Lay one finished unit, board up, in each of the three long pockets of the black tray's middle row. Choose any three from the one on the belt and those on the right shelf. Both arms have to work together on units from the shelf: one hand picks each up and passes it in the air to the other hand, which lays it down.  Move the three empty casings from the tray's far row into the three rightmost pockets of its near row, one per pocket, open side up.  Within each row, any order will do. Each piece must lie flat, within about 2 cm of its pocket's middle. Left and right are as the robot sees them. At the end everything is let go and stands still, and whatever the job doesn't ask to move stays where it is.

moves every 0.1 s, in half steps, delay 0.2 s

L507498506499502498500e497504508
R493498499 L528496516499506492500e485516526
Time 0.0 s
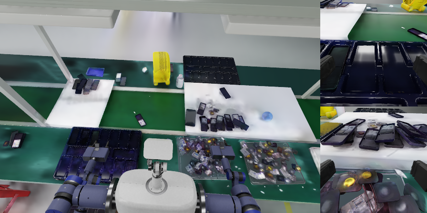C555 R612798385507535593600498494082e615801234 L399793380508538592600497493082e387791230

R493498499 L551488535501508487500e470530554
R497498499 L571480551501514482500e457540583
R496498500 L585474558499518481500e445544612
R495498498 L591468562497518482500e437540635
L591468564495520487500e430530655
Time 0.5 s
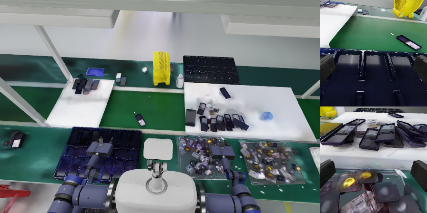C555 R612798385507535593600498494082e614801234 L410789389518536592598486486082e380796244

L580470562491518493500e427514669
L562474561488514496500e425494674
L542476559486508502500e425474670
L515482557486502508500e428454660
L489482557488494512500e430438644
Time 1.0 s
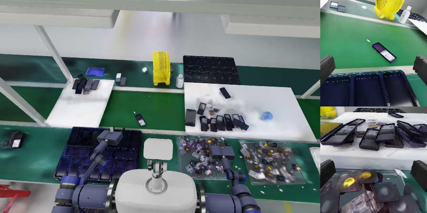C555 R612798385507535593600498494082e614801234 L430782405535541584593474474082e362800283

L467484555486488514500e436428628
L450482551488484514500e444424605
L441480546492482512500e452426583
L442482537494482511500e461436562
L452486526495484509500e473450544
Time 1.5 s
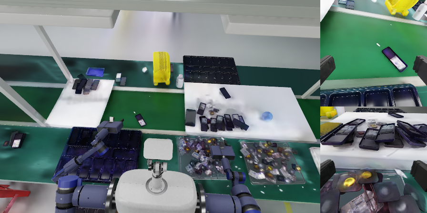C555 R612798385507535593600498494082e614801234 L424777419523553581597479486082e346785317

L471492514496490506500e484470524
L489500505e494490507
L497506499
L499508498
L499508498
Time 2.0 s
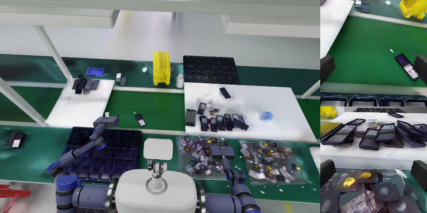C555 R612798385507535593600498494082e614801234 L416773424513556582599484495082e341775326

L499508498
L499506498
L499504498
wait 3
L506510504497500497500e504500505
L525534513489498494500e520502522
L549562525479494491500e543504547
L575584529470492491500e565502568
L595594530464488491500e585494584
L607594529460486493500e600482595
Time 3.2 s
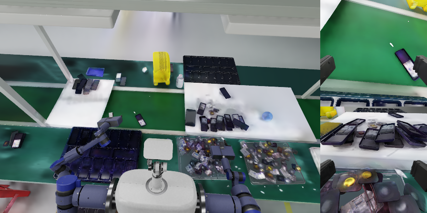C555 R612798385507535593600498494082e614801234 L422784428513566574598479501082e347775332

L616586523460484497500e612470597
L613570516461480501500e620456595
L604550511466478507500e623444588
L590528508470476512500e623434577
L574508506478476514500e615430563
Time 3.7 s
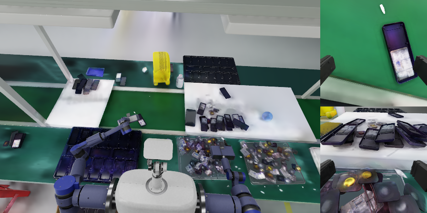C555 R612798385507535593600498494082e614801234 L449808434505588547595481526082e374768355

L559494506486476512500e602432547
L543486504490478513500e585442532
L528482506496482510500e565454521
L517486504499490507500e537472511
L507494501e515488505
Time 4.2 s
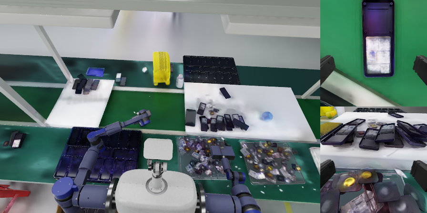C555 R612798385507535593600498494082e614801234 L465810435486594531587497548082e400753369

hold
hold
hold
hold
L500510500499500498486
L498522501499502498486
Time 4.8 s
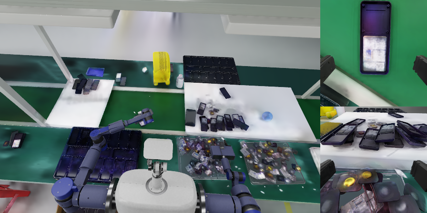C555 R612798385507535593600498494082e614801234 L466809435483594530586500551082e404750370

L498528501500502500493
L500530500
L501530502
L501528502498502501500
L498524501
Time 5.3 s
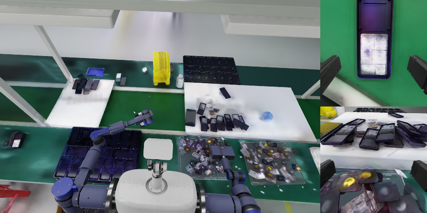C555 R612798385507535593600498494082e614801234 L466814435484594530586499551070e404752369

L498520501
L500514500
L500512500
L500510500
L500508500
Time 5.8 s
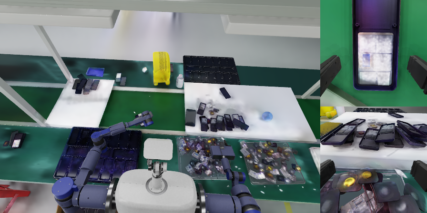C555 R612798385507535593600498494082e614801234 L466820436483594529587500550070e404754368

L500508500
L500504500500502500460
L500502500500502500460
L500500500500500500460
L500500500500500500460
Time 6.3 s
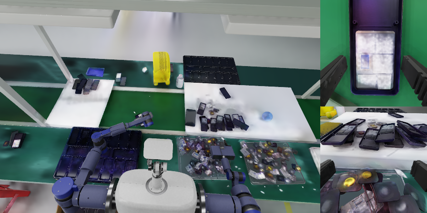C555 R612798385507535593600498494082e614801234 L466821436483594529587500550054e405754368

L500500500500500500460
L500500500500500500460
L500488500
L500476500
L500472500
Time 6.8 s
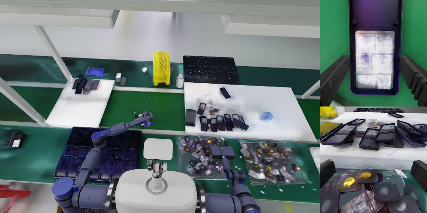C555 R612798385507535593600498494082e614801234 L466821436484594529587500549051e405754368

L501470502
L501470502
L500484500
L500496500
hold
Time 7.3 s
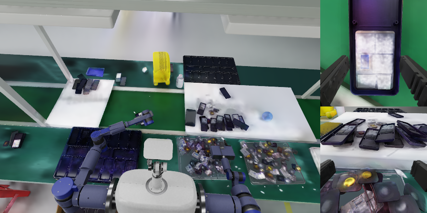C555 R612798385507535593600498494082e614801234 L467815436484594529587500549051e404752369

hold
L498498501e498498501
L496496500498506501490e492496501
L493496499498514501490e482496503
L488492498498520501490e472492505
L482490499496524502490e463490505
L479488496496530502490e457488505
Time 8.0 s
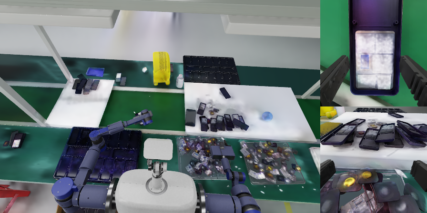C555 R612798385507535593600498494082e614801234 L465814435485595529590501543051e401751370

L475486493496536502490e448486504
L471486488494540502490e441482503
L469484483494542502490e436480503
L467482477494546502490e430478499
L464484470494548502490e427476496
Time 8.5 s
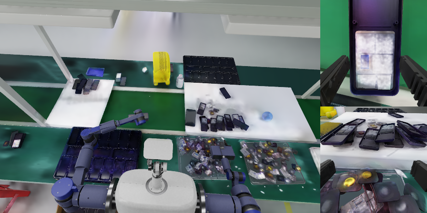C555 R612798385507535593600498494082e614801234 L460811432493596528599504510051e388747370

L461484464495550504490e423474491
L460482456497554503490e421474487
L459482448496554502490e419474482
L457484442494554502490e419472477
L458486435494556502490e422472474
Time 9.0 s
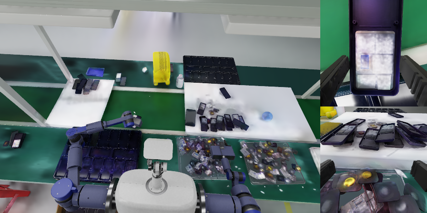C555 R612798385507535593600498494082e614801234 L451806422504597525592506461051e369741368

L459486428496554500490e422472469
L460486424497552499490e425472464
L461486421497552499490e428474463
L464486418497550497490e434476460
L467488416497548497490e438478461
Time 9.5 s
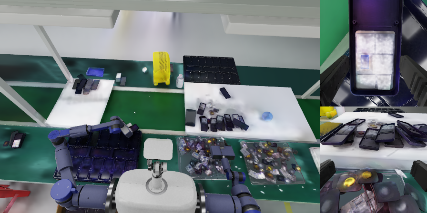C555 R612798385507535593600498494082e614801234 L441803403514598516559505420051e349734361

L470488417497546497490e445478460
L473488418498542494490e449480461
L477488423498536494490e453484459
L480488430498532496490e461486464
L484490435500530496490e467488468
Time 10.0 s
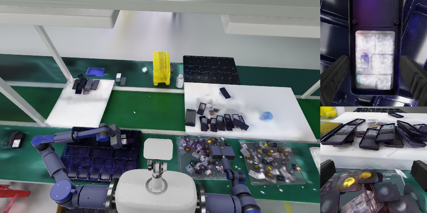C555 R612798385507535593600498494082e614801234 L433800381522597506519502402051e334729350

L488492444500526494490e471490471
L491494456498518496490e477492477
L493494468499512498490e487494484
L497496482499508498490e492496490
L498500494e496498495
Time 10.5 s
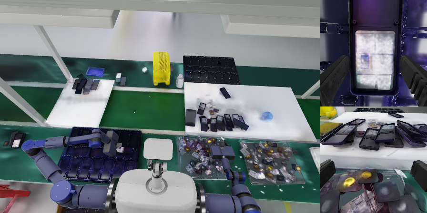C555 R612798385507535593600498494082e614801234 L430797366527596500496501400051e327726343

hold
hold
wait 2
L498512501
L498524501
L497528499
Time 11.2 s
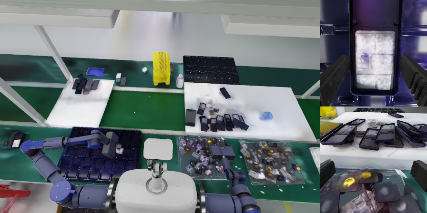C555 R612798385507535593600498494082e614801234 L430797365527596499493501400051e326726342

L496528500501498502490
L497520499
L499520498
L498524501
L496526502
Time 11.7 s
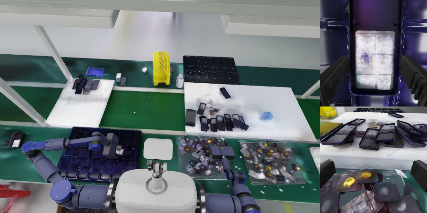C555 R612798385507535593600498494082e614801234 L429803365527596500494501400051e326728341

L497524499501498502490
L497522499
L500512500
L500508500
L498510501
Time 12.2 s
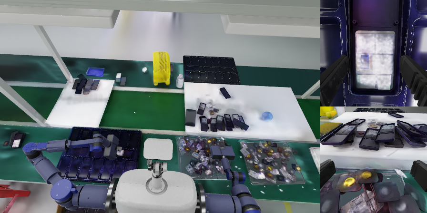C555 R612798385507535593600498494082e614801234 L428809365526597500495502400051e326731341

L498508501
L499506498
L499504498500500500515
L500502500500500500515
L500500500500500500512
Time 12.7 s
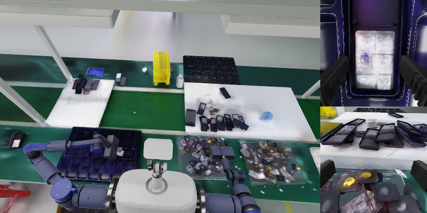C555 R612798385507535593600498494082e614801234 L428811365526597500495502400053e326731341

hold
hold
hold
L500488500
L500476500
L500480500
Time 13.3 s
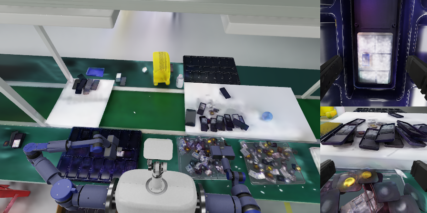C555 R612798385507535593600498494082e614801234 L428811365526597500495501400066e326731341

L501478502500500500508
L500474500500500500508
L500476500
L500488500
hold
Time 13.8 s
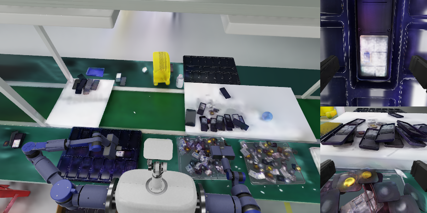C555 R612798385507535593600498494082e614801234 L428805365526597500495501400073e326729341

hold
hold
R492498508499498503500e506504510
R473494524496494506500e521510539
R452486541493490509500e540516575
R436478555489488511500e557514606
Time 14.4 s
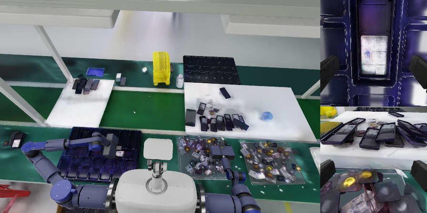C555 R611798386505536593600499495082e616801237 L428804365526597500495501400073e326729341

R435474557487488510500e571506629
R446468553484490504500e579492643
R465466545481494497500e582474646
R489464537484500492500e580460640
R512464528485506489500e572448622
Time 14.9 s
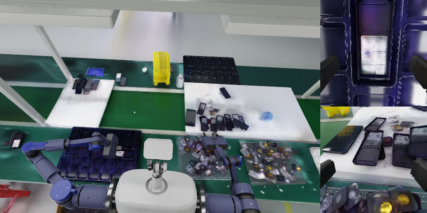C555 R595791399493548588600508503082e632802266 L428804365526597500495501400073e326729341

R526468520486512488500e561446600
R530472514492512490500e546452574
R523482508497508493500e529470538
R510492502e512488512
hold
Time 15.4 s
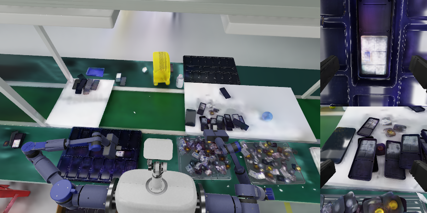C555 R599784404503557582600500496082e647791293 L428804365526597500495501400073e326729341

hold
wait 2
R497502503498500501500e501496508
R488510512492500506500e501490528
R473520524484500509500e496482554
R463524531478502509500e491470577
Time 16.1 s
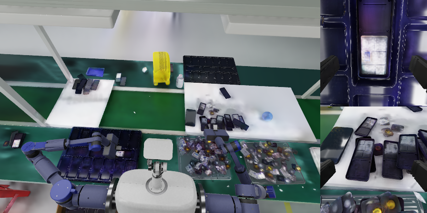C555 R599784405504559580600500495082e648789297 L428804365526597500495501400073e326729341

R457522531475504508500e489458593
R457520531473504503500e489444600
R466514527471506497500e488434602
R479506522474508494500e490426595
R492498518478510490500e491424582
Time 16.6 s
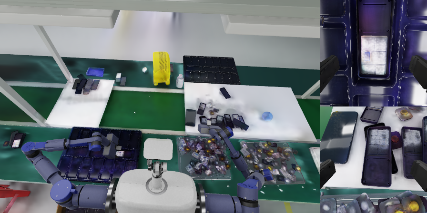C555 R590791412503576565599504490082e647778317 L428804365526597500495501400073e326729341

R504492514481512486500e492430568
R506490510488510488500e493442551
R508492508494504492500e496464528
R503496503e500486511
hold
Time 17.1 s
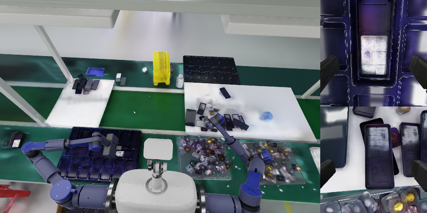C555 R589790416516585551598493481082e645762335 L428804365526597500495501400073e326729341

hold
hold
hold
R504512498498500501485
R505524496498498501485
R507528495498498501492
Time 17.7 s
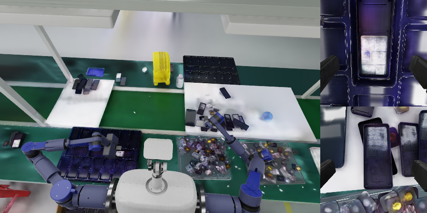C555 R589790416516585550598492481079e645761335 L428804365526597500495501400073e326729341

R507528495496498502500
R507526495
R507526495498498501500
R505528496499496503500
R505526496
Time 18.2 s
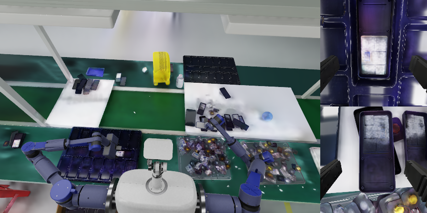C555 R590797415514587548598493483068e647763333 L428804365526597500495501400073e326729341

R505516496498498501500
R503510497
R502510499
R502508499
R502506499
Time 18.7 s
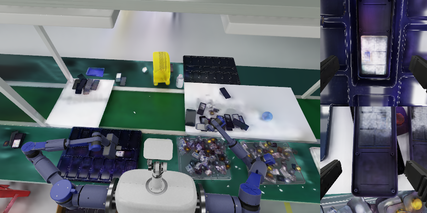C555 R591802414512587547599494485068e649764330 L428804365526597500495501400073e326729341

R502504499500500500460
R500502500500500500460
R500500500500500500460
R500500500500500500460
R500500500500500500460
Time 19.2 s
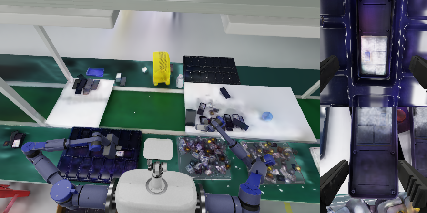C555 R591803414512587547599494485052e649765329 L428804365526597500495501400073e326729341

R500500500500500500460
R500488500
R500476500
R500472500
R500470500
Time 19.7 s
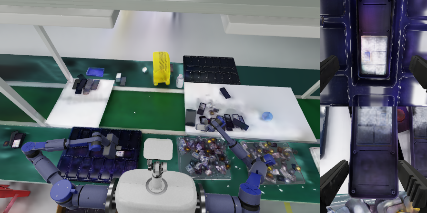C555 R592802414513588547599494485052e649764329 L428804365526597500495501400073e326729341

R500470500
R498470501
R500476500
R500486500
hold
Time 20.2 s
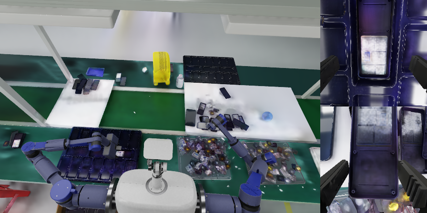C555 R592796413513588546599493484052e649761332 L428804365526597500495501400073e326729341

hold
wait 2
R479502502498494501490e492498508
R425504503495474504490e477494523
R357502501492448508490e459486541
R301498490491428510490e439474556
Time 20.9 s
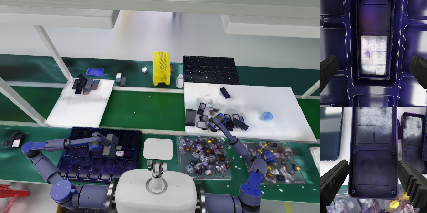C555 R588794414510588547599494490052e647760334 L428804365526597500495501400073e326729341

R263488471494416511490e425462566
R249482448496410512490e416452569
R256476428500408511490e410442565
R282474417501414508490e410436559
R313476415503424507490e415434551
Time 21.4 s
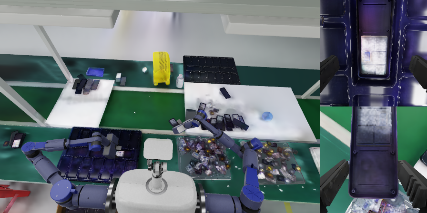C555 R531792406471589534580503559051e630751349 L428804365526597500495501400073e326729341

R354480424505440507490e427438537
R398488443506456504490e444450526
R442494465504474500490e465470515
R479498487502490499490e485488506
R495498498
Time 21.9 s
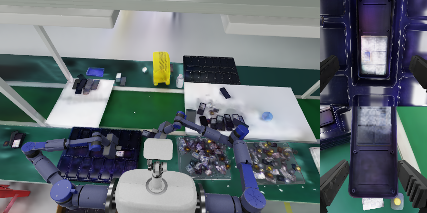C555 R491787387452586515535503594051e612737359 L428804365526597500495501400073e326729341

R500500500
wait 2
L506496510e505500507
L527488534499506498500e523498529
L554476562498512496500e549494555
L581460581499516492500e570488575
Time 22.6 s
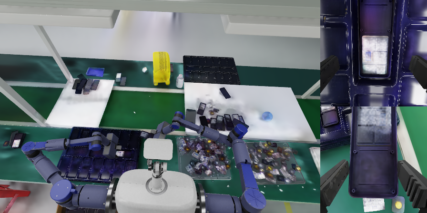C555 R490787386452586514532503595051e610736360 L429804366526596499494501400073e328728343

L607444586498520490500e589482584
L623430577496522486500e603476585
L629420561496522484500e604474574
L624420544496520484500e599474561
L602432527495516487500e581478544
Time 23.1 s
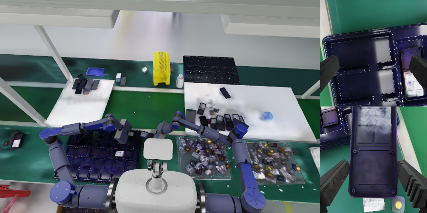C555 R490787386452586514532503595051e610736360 L454790387534594492477500403073e347725361

L564458513496510491500e549486525
L525484503e518494508
L504498500
hold
hold
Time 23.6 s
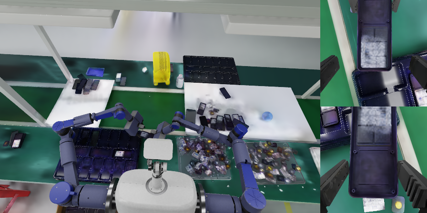C555 R490787386452586514532503595051e610736360 L472779392541590486468500405073e362721370

hold
L508516499e508504503
L523548493500500504500e525516507
L524556490e530518509
L514530492e515510505
L504506498
hold
